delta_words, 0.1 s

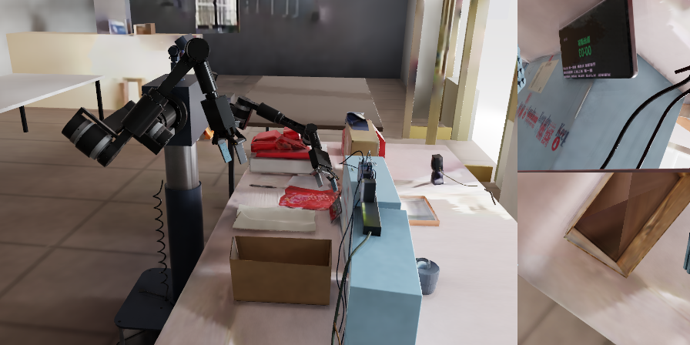R -69 463 1357, 32 95 -6, 54 -23 -81, 84. L 306 777 1913, 16 57 -81, 78 43 46, 84. Camera 852, 0 34 94, 100 0 0

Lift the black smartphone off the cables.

R right 0 L up 1 near 2 tipaway 0
